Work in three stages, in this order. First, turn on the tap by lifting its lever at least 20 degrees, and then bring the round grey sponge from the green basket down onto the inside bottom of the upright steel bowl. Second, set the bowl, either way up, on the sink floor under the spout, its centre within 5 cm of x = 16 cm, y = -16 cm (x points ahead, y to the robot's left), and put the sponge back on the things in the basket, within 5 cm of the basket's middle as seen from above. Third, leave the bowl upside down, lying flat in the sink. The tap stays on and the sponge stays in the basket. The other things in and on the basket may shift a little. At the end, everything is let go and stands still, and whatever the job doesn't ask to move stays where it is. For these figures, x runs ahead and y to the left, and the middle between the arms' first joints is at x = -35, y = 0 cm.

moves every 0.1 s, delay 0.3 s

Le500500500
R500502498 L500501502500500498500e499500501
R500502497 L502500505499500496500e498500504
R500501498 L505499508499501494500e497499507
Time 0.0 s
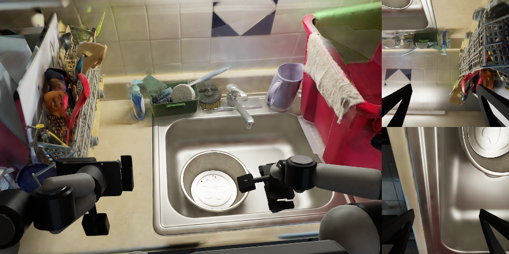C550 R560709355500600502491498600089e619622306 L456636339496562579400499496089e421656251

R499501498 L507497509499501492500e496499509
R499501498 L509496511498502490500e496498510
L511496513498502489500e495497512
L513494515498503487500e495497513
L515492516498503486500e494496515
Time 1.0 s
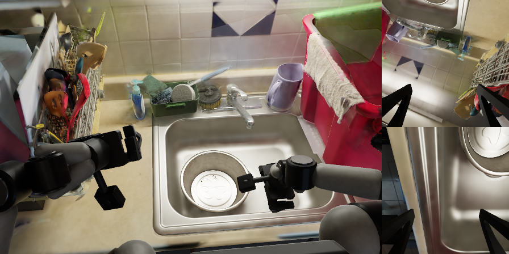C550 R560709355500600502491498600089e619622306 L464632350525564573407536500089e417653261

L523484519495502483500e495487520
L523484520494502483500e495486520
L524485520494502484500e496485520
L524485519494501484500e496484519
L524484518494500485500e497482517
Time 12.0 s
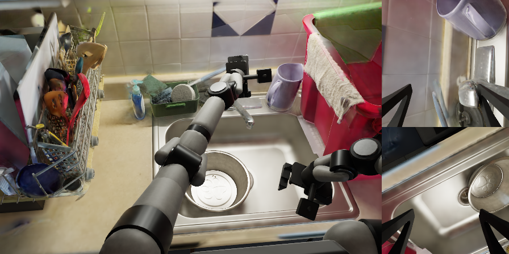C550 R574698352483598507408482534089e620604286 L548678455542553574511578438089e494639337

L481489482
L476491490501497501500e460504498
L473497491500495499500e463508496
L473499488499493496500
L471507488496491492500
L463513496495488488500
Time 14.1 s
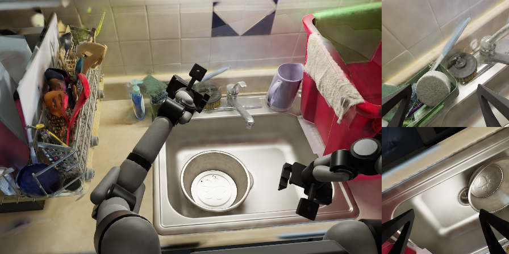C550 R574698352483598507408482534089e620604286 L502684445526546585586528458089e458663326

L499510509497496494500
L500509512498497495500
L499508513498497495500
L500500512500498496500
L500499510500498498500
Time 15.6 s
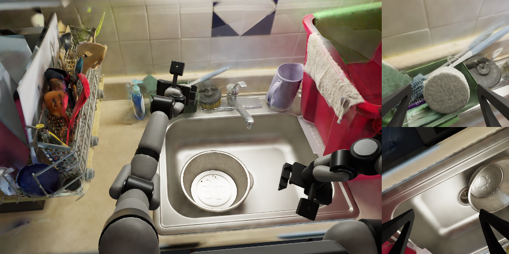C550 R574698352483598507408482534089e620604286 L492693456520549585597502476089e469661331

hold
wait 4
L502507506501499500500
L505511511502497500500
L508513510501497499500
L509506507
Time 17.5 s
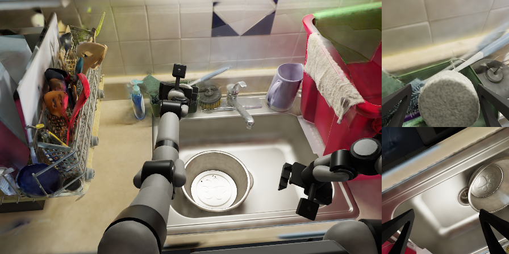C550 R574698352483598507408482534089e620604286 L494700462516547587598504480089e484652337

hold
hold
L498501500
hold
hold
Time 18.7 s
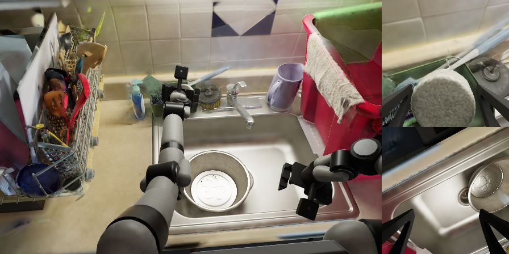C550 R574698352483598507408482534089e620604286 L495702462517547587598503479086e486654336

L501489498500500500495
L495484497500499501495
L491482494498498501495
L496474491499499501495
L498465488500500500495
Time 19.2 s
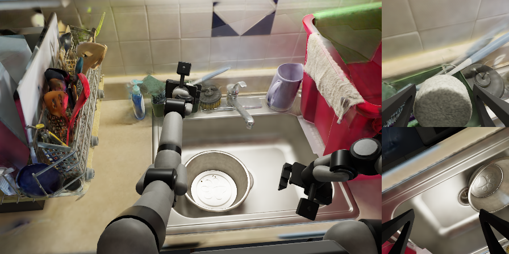C550 R574698352483598507408482534089e620604286 L497696462518545587598503478077e484658335

L500500500500500500495
L500500500500500500495
L501505495497500500495
L502488498501500500495
L500492502
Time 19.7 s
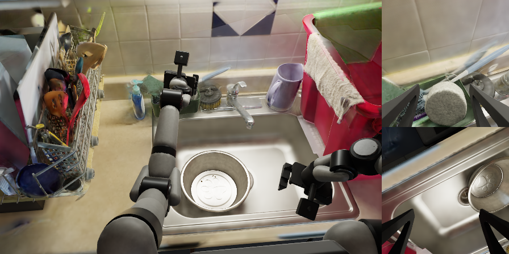C550 R574698352483598507408482534089e620604286 L496687460518545587598503479067e480663333

L500497501
L500498501
L500498501
L500508503500499500529
L500519504500498500529
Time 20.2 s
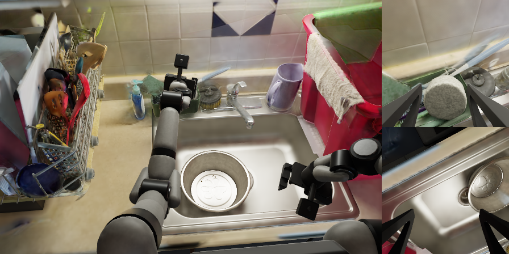C550 R574698352483598507408482534089e620604286 L496687459518547587598503479061e480664332

L500518501499499500517
L499516502499499500500
L499516504500498499500
L500518503
L501511501
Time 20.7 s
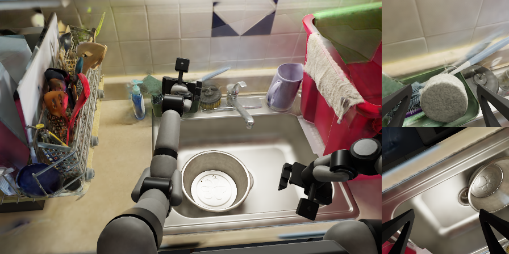C550 R574698352483598507408482534089e620604286 L496692460517546587598502480089e481663333

L501505503
L501505503
L502507502
L502507502
L502504502
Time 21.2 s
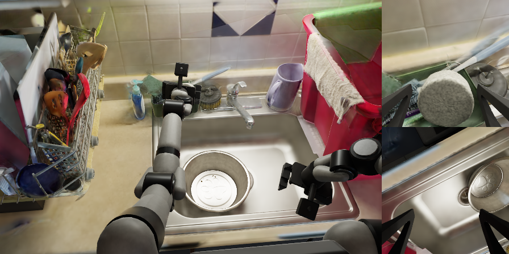C550 R574698352483598507408482534089e620604286 L496698461515546588598501482089e483659334

L504502502
L505504502
L506505500
L508504500
L505504500
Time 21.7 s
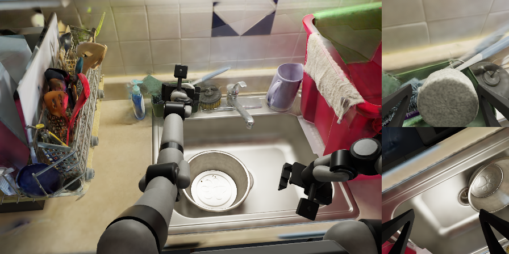C550 R574698352483598507408482534089e620604286 L495700463514545588599501483089e486654336

L500504500
L499505500
L500504500
L499503500
L500502500
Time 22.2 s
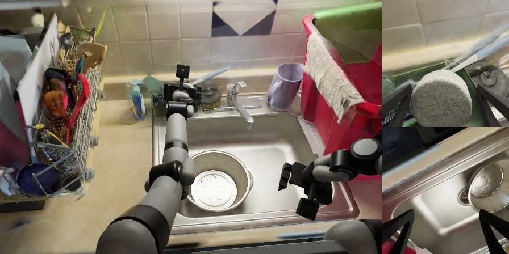C550 R574698352483598507408482534089e620604286 L497700463516545588598501482089e489653336

hold
L503498502
L501498502
L500498502
L500498502
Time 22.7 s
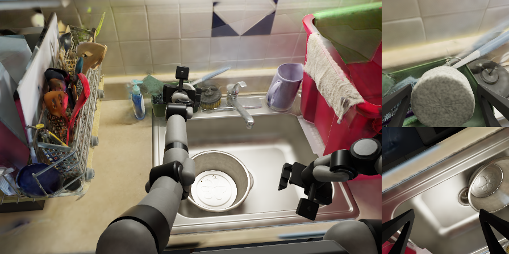C550 R574698352483598507408482534089e620604286 L496702462516546587598501482089e489653336

L500499502
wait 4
L499500500500500500495
L499502500500500500495
L498502500500500500495
L499502499500500500495
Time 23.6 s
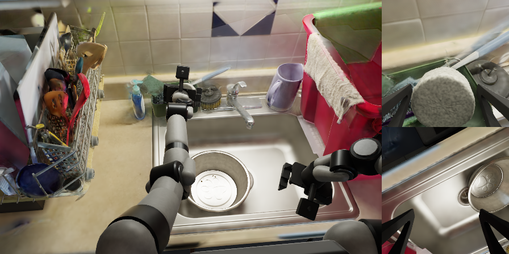C550 R574698352483598507408482534089e620604286 L496701462516546587598501482088e489653336

L500502499500500500495
L501502499500500500495
L500502499500500500495
L500502499499500500495
L499502499499500500495
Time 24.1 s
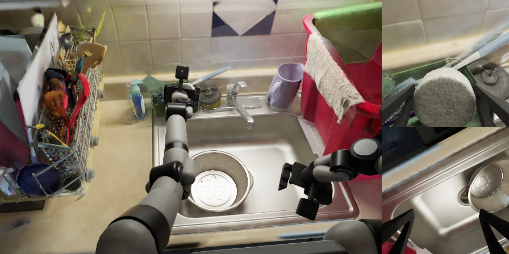C550 R574698352483598507408482534089e620604286 L496701462516545588598501481078e489653336

L499502499500500500495
L500501500500500500495
L499501499500499500495
L499498499499499500495
L499495499499500500508
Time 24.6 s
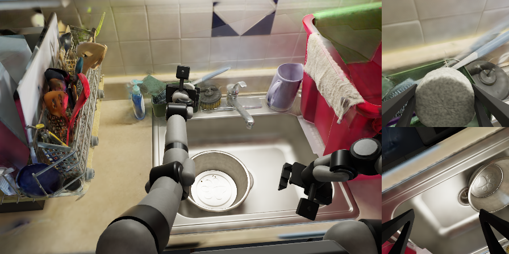C550 R574698352483598507408482534089e620604286 L497701462517545588598501481073e489654336

L498490499e488459510
L497490498e487441513
L489481497e493435512
L493464500
L503460499503501502500
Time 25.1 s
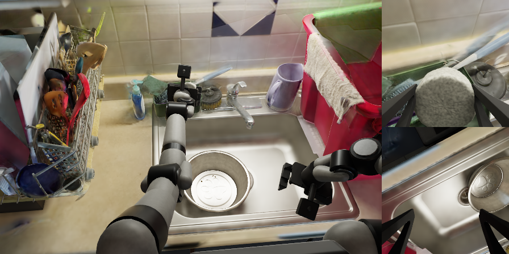C550 R574698352483598507408482534089e620604286 L498701462518546587598499481073e487652336

L503462494
L500463491
L496463490
L498475495
L498487500
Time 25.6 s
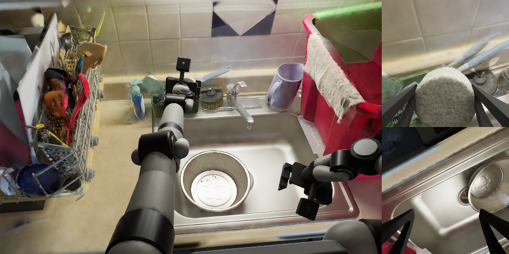C550 R574698352483598507408482534089e620604286 L497689458517547587598501481073e485627339

L498497501
hold
hold
hold
hold
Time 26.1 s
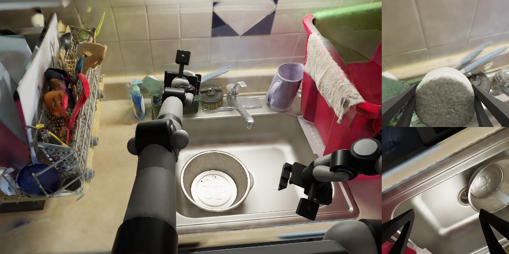C550 R574698352483598507408482534089e620604286 L497681456516546587598502481073e485618338

hold
hold
hold
hold
hold
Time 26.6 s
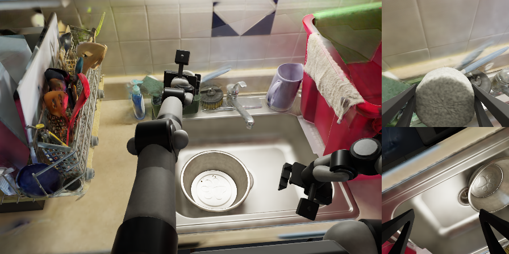C550 R574698352483598507408482534089e620604286 L497681456516546587598502481073e485618338

Le500500500
L499500503e500503501
L498501506499501501500e500508502
L497502509498502502500e500513503
L499504509497504503500e500517503
L500504510497504503500e501520503
L502504510496504503500e502524503
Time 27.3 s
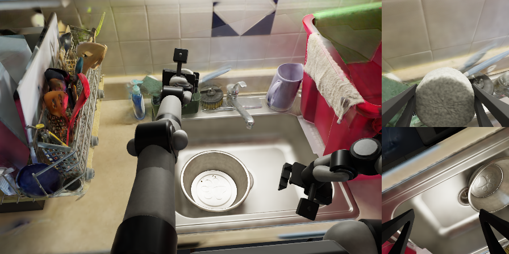C550 R574698352483598507408482534089e620604286 L495680458515546588598502482073e485620338

L502503509496504503500e503526502
L503503506496504503500e502527501
L503502503496504502500e503528500
L504500501496503501500e503529499
L503498498496502500500e505531498
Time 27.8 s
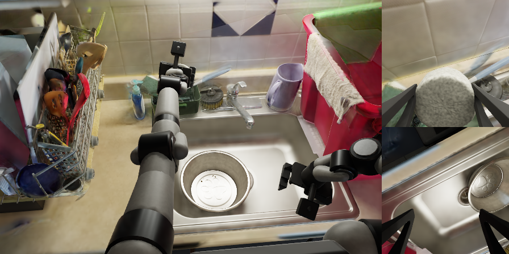C550 R574698352483598507408482534089e620604286 L492680464516550585597506478073e485630339

L505497495496502499500e507530497
L505499491496501499500e508528496
L510496489496501498500e508526495
L510494487497501498500e506524494
L508493486498501497500e505523494
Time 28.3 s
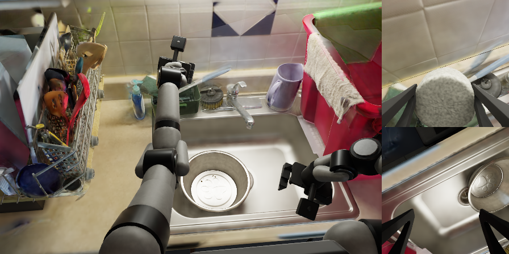C550 R574698352483598507408482534089e620604286 L492677464518555581596506474073e486644338

L508494485498501496500e505522494
L506498485497500496500e505518494
L507497487498500497500e505514495
L507496490e504510496
L506498493e503507497
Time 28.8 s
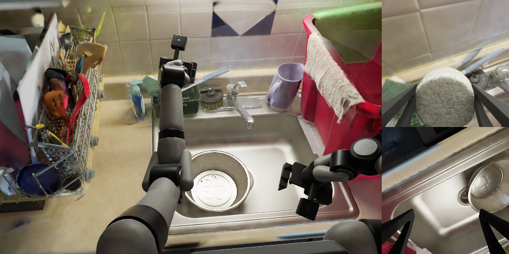C550 R574698352483598507408482534089e620604286 L494673458521557579597501474073e488655336

L504501496e502503499
L503501498
L504500499
L504500499
L503500499
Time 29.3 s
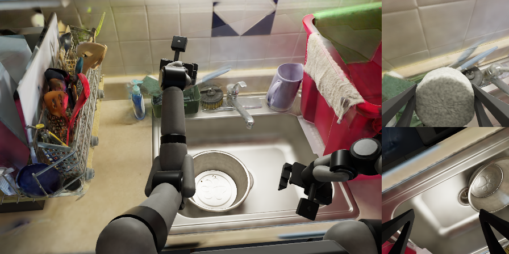C550 R574698352483598507408482534089e620604286 L495672455522557579597498475073e489659335

L502500499
hold
hold
hold
hold
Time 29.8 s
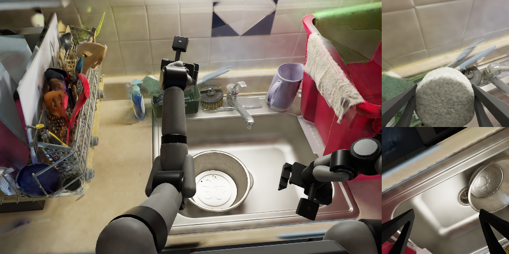C550 R574698352483598507408482534089e620604286 L496672454522558579597498474073e489659334

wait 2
L503505487501500500500
L506511473502500501500
L506520467502501501500
L500528467501499501500
L499527467501499502500
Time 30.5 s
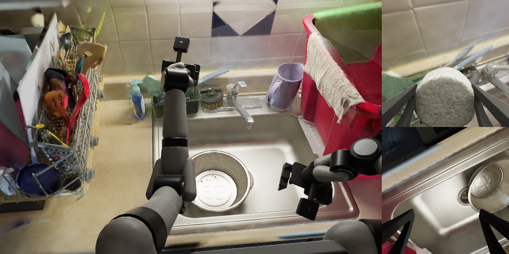C550 R574698352483598507408482534089e620604286 L498671451523556580596499473073e489663332

L504522470501500502500
L504520471499499502500
L504522471496498502500
L508523470494498501500
L508522471494498501500
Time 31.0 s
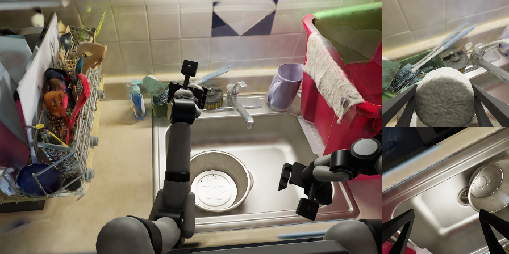C550 R574698352483598507408482534089e620604286 L503679435523554581596502471073e489682320

L508522471495498502500
L509523471495499502500
L508524471494499502500
L507523472494499502500
L509522472495499501500
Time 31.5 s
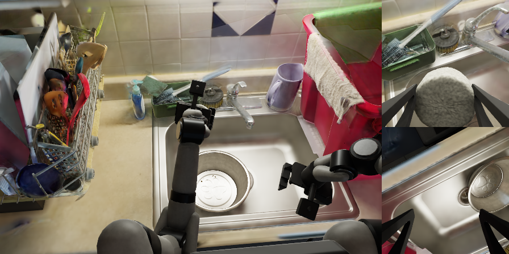C550 R574698352483598507408482534089e620604286 L509689420522561577596501472073e490690311

L509524473495498501500
L509528474494498502500
L509527476494499502500
L508528479493499502500
L507531480491499503500
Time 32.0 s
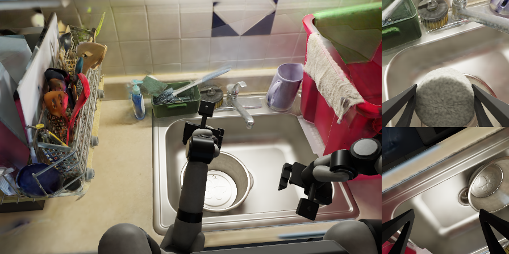C550 R574698352483598507408482534089e620604286 L515700406520568571596500473073e492695302

L507531482491499503500
L509534485490500503500
L508535487490500503500
Re500500500 L505524492494500503500e505500498
L504522492494500503500
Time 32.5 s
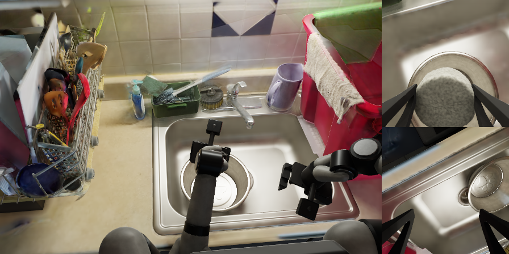C550 R574698352483598507408482534089e620604286 L519713396517577562596499474073e495698296

L505528493492500503500
L506538491489500504500
L504535492490499503500
L500534496490499503500
L499535499489499504500
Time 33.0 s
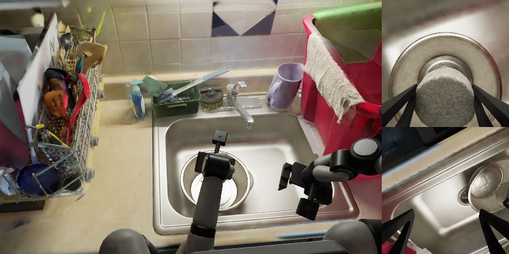C550 R574698352483598507408482534089e620604286 L523726392515585551596499473073e498698295

L498533500490500504500
L499523504494500503500
L499517505496500502500
L498517503497500502500
L498514503497500502500
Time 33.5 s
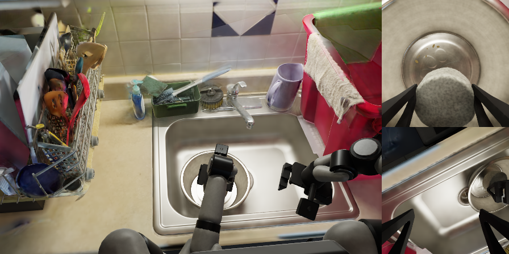C550 R574698352483598507408482534089e620604286 L524744388510594533597499474073e501696298

L497508503
L498505505
L498506505
L497508503
L497509501
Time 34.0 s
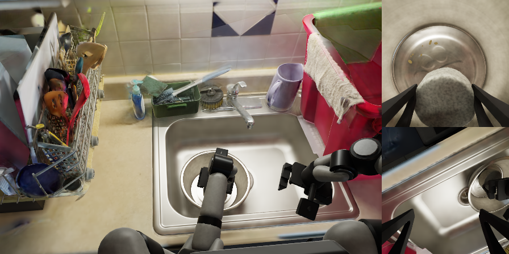C550 R574698352483598507408482534089e620604286 L524751388509596528597498474073e502694301

L497509501
L497509501
L497509500
L497507499
L497506498
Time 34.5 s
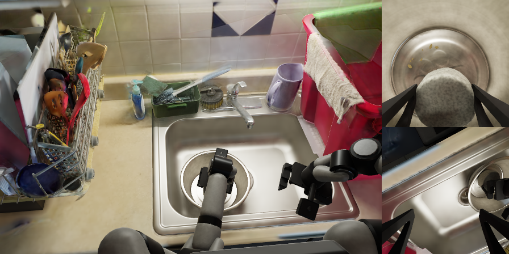C550 R574698352483598507408482534089e620604286 L524753390509595529596499474073e502694302

L497506498
L497506498
L497506498
L498505498
L498504498
L498503498
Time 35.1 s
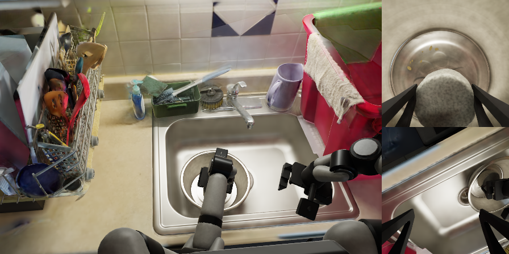C550 R574698352483598507408482534089e620604286 L525754390509595529597499474073e503694302

L498503498
L498503498
L498503498
L498503498
L498503498
L498502498
L498502498
L498502498
L498502498
L499502499
L499502499
L498487500
L498472502
L498455509507500499500
L502441520517501495500
L501436523520501494500
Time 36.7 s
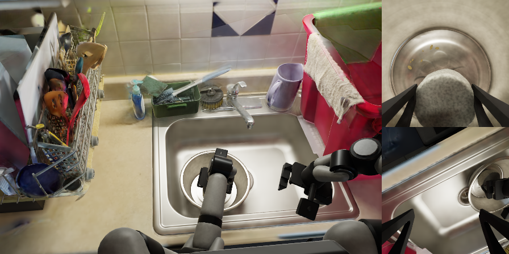C550 R574698352483598507408482534089e620604286 L523753389508596527597500475073e502694302

L498442518517501494500
L495446517515501495500
L494442521515501495500
L493440524515502495500
L492437526516502495500
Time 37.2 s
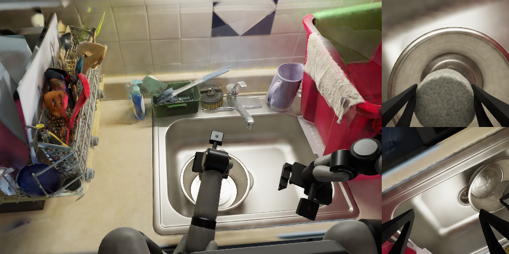C550 R574698352483598507408482534089e620604286 L519729397511587549597502476073e498696300

L489440529515502496500
L489443531514502496500
L487444535514502497500
L487444536514502497500
L487447537513502497500
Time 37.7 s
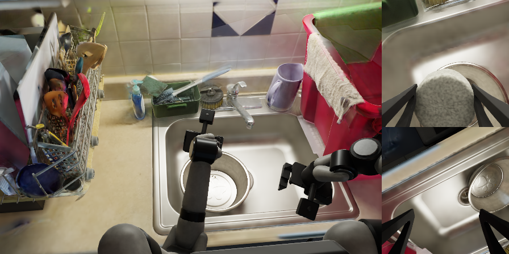C550 R574698352483598507408482534089e620604286 L512707407515574565597501476073e493694304

L489450538512503498500
L491456538512503498500
L493457539513503497500
L497468538509502497500
L499476536506501498500
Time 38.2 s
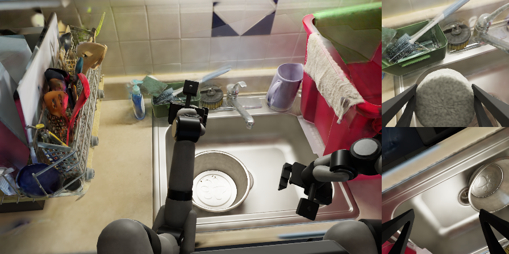C550 R574698352483598507408482534089e620604286 L501688425516561578597503477073e488688314

L504479528505501498500
L504481529506500498500
L503487534506499498500
L503489531505500498500
L506490528505500498500
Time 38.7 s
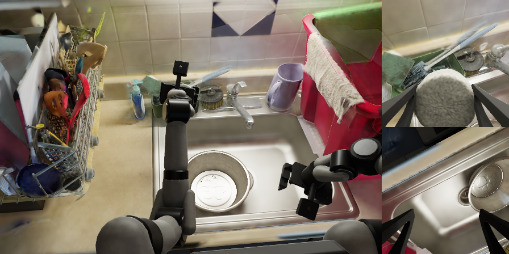C550 R574698352483598507408482534089e620604286 L495681442516553583598503479073e489679322

L505491530506500498500
L507502525504501498500
L508508519503502499500
L509510514503502500500
L509508511503501500500
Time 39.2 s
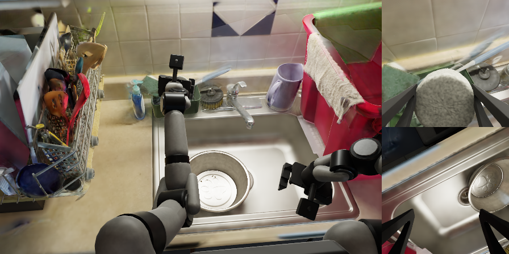C550 R574698352483598507408482534089e620604286 L491686455514549586599502483073e492670329

L508498508503501499500
L509495507503502499500
L508494507504502499500
L507497505503501500500
L506495504e494495503
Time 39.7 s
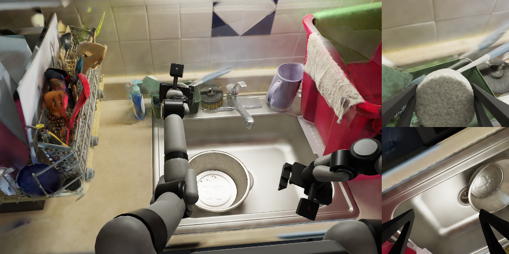C550 R574698352483598507408482534089e620604286 L491698459514549586598501483073e491665332

L507493504e494494503
L505494504
L505495504
L506496504
L506498503
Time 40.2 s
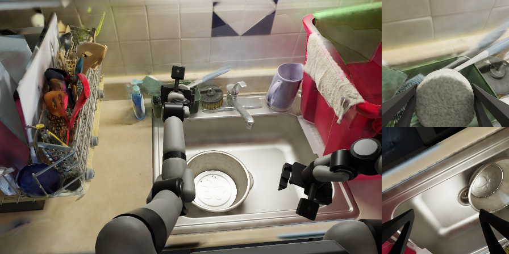C550 R574698352483598507408482534089e620604286 L492701460515548587598501483073e489664332

L505498502
L505497502
L505496502
L505496501
L505496501
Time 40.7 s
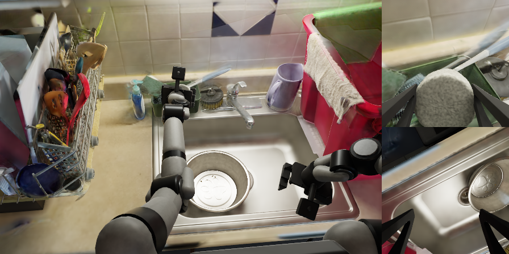C550 R574698352483598507408482534089e620604286 L493701461515546588598502482073e489662333

L505496501
L505496501
L505496501
L504497501
L503497501
L502497500
L502499500
hold
L499498501
hold
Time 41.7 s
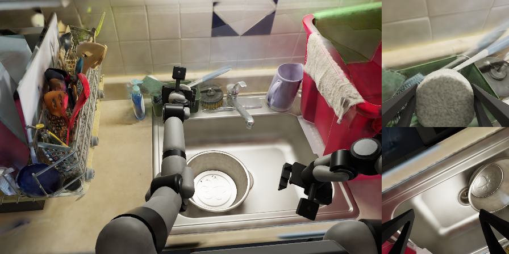C550 R574698352483598507408482534089e620604286 L493701461515546587598502482073e489662333

L500499500500500500517
L500499500500500500517
L499498501500500500511
hold
hold
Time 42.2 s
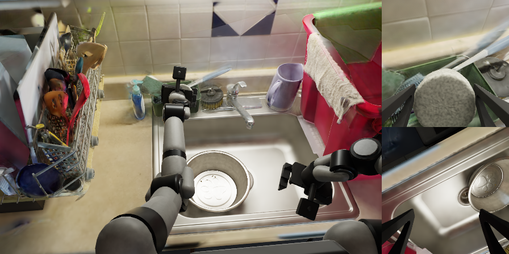C550 R574698352483598507408482534089e620604286 L493701461515546587598502482083e489662333

L501498501
hold
L499488492
L496478484
L495473478
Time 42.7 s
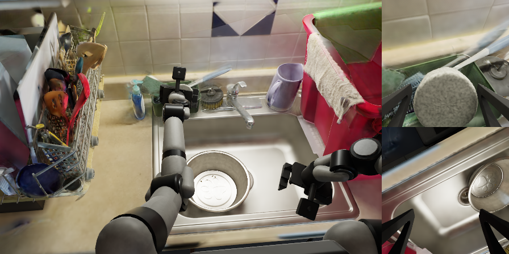C550 R574698352483598507408482534089e620604286 L493702461515547587598502482089e489663333

L490482474
L485478473498502501500
L484470473498505503500
L481463473498505504500
L480460473498505505500
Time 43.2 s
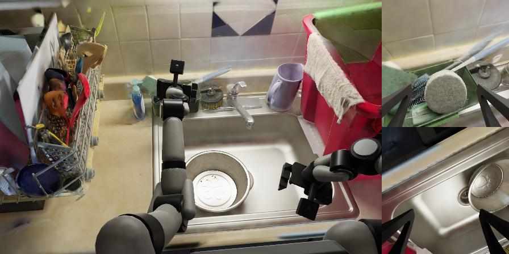C550 R574698352483598507408482534089e620604286 L492687453516546587598502481089e488674327

L480459474499505505500
L481454474500505505500
L489472485500503503500
L496490495
L502502499
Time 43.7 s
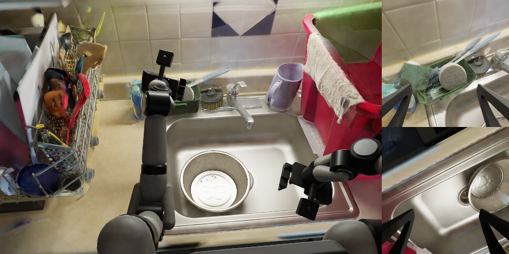C550 R574698352483598507408482534089e620604286 L483669440521550584596507472089e476677324

L502503499
L502503499
L502503499
L501503500
L500502500
hold
